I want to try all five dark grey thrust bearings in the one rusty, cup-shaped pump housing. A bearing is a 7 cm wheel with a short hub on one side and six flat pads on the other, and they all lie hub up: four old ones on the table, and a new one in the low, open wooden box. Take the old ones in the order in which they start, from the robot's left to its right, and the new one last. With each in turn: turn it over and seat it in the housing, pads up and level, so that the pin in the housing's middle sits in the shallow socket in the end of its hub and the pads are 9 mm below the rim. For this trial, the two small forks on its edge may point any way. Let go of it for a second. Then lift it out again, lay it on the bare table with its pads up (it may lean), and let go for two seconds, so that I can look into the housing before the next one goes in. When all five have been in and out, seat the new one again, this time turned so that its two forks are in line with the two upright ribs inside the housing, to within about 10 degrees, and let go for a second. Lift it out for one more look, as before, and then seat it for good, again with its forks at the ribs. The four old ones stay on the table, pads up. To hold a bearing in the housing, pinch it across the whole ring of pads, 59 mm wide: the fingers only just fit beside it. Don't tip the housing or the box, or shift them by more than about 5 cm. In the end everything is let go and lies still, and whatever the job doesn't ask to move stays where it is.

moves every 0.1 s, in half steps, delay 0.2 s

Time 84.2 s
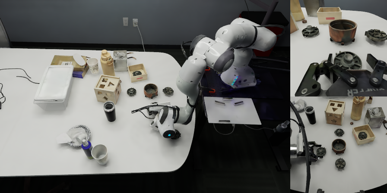C551 R519781463484540590598499518088e578651438

R488516499
R490516501
R492512501
R494508501
R494504499
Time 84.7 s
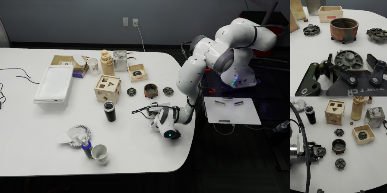C551 R518783463482540590598500520088e578651438

R494502497
R496500496
hold
hold
